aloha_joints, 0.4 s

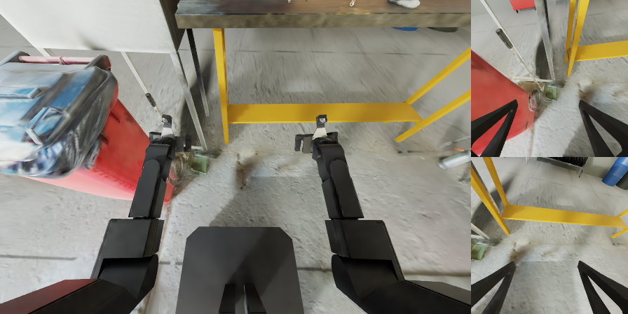R joints -5 10 0 -91 -1 -1 42, 599 -284 -291, 82 -12 -57, -3 -99 16, 99. L joints 5 -9 0 91 1 0 -42, 598 273 -295, 81 9 -58, 1 -99 -14, 99. Torso joints 100. Base. Camera 219 23 199, 50 0 -87, 1 -100 0
[0.090, -0.165, -0.005, 1.588, 0.022, 0.005, -0.729, 0.99, -0.093, 0.177, -0.003, -1.590, -0.014, -0.014, 0.728, 0.99, 0.100, 0.000, 0.000, 0.000]

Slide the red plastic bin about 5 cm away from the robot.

[0.090, -0.165, -0.005, 1.588, 0.022, 0.005, -0.725, 0.99, -0.093, 0.177, -0.003, -1.590, -0.014, -0.014, 0.725, 0.99, 0.094, 0.000, 0.000, 0.000]
